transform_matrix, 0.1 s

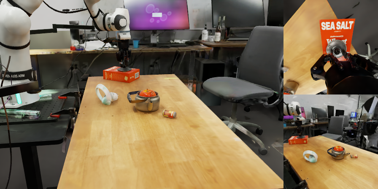R 469 488 92, 0 0 -100, 61 79 0, 40. Camera 399 -1084 435, 11 94 -33, 99 -12 0
matrix: -0.794 0.607 0.004 0.469 0.607 0.794 -0.002 0.488 -0.004 0.001 -1.000 0.092; gripper: 0.040

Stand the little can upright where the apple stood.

matrix: -0.790 0.614 -0.009 0.468 0.614 0.790 -0.001 0.487 0.006 -0.006 -1.000 0.098; gripper: 0.058
